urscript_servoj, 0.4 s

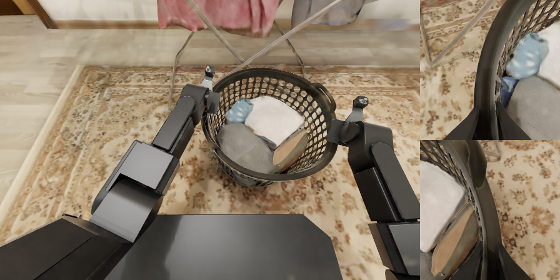R joints -4 24 3 -93 -22 -21 61, 539 -378 305, 55 -18 -82, -31 -95 0, 18. L joints 29 3 -24 65 10 5 -57, 670 30 301, 54 -19 -82, -32 -95 1, 18. Torso joints 300. Base. Camera 221 23 823, 50 0 -87, 0 -100 -1
servoj([-0.0657, 0.4177, 0.0441, -1.6231, -0.3858, -0.3737, 1.0628]) # right
rq_move(210) # right
servoj([0.4989, 0.0463, -0.4275, 1.1392, 0.1706, 0.0868, -1.0032]) # left
rq_move(208) # left
set_torso([0.300])
set_base([0.000, 0.000, 0.0000])

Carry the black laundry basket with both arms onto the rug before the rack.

servoj([-0.0648, 0.4072, 0.0469, -1.6088, -0.3903, -0.3741, 1.0616]) # right
rq_move(255) # right
servoj([0.5086, 0.0393, -0.4268, 1.1148, 0.1718, 0.0889, -0.9998]) # left
rq_move(255) # left
set_base([0.000, 0.000, -0.0004])
